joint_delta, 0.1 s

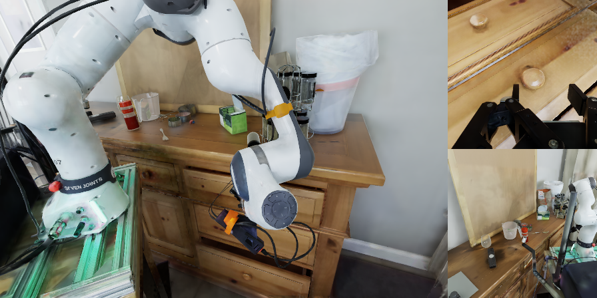R joints 5 50 -33 -125 81 103 -124, 421 -52 -144, 12 78 -61, -57 56 60, 65. Camera 201 -579 352, 26 85 -46, 94 -33 -8

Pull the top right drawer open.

R483517513519516488478499
